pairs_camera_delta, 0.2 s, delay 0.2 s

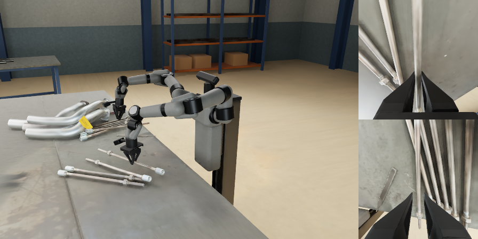R -404 -10 2105, -8 99 14, -48 -16 86, 24. L -231 212 1576, 1 94 35, 58 -29 76, 13. Base. Camera 795, 0 -94 -34

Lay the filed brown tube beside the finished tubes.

R: position x=+0 y=+2 z=-1 rotation rx=-0.1 ry=+0.0 rz=+0.0 grip=+1 | L: position x=+1 y=+43 z=+2 rotation rx=+0.1 ry=-1.7 rz=-1.3 grip=-13 | base forward=+0 left=+0 turn_left=+0.0
